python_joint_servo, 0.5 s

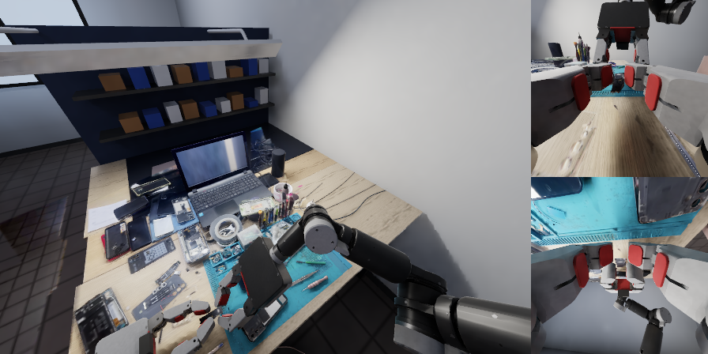R joints -59 112 -151 74 48 -76 -45, 251 133 34, -26 63 -74, -93 -37 1, 16. L joints -49 -83 76 -100 -111 77 117, 239 156 64, 47 -88 -3, -88 -47 -2, 22. Torso joints 15. Base. Camera 77 1 691, 78 -1 -62, -2 -100 0
right.servo_j([-1.025, 1.962, -2.629, 1.287, 0.831, -1.331, -0.786])
right.gripper.move(0.016)
left.servo_j([-0.864, -1.443, 1.328, -1.750, -1.942, 1.339, 2.048])
left.gripper.move(0.022)
torso.move(0.015)
base.move(0.000, 0.000, 0.000)

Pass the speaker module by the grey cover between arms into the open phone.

right.servo_j([-1.027, 1.966, -2.630, 1.278, 0.828, -1.328, -0.789])
right.gripper.move(0.018)
left.servo_j([-0.867, -1.440, 1.329, -1.749, -1.941, 1.341, 2.044])
left.gripper.move(0.021)
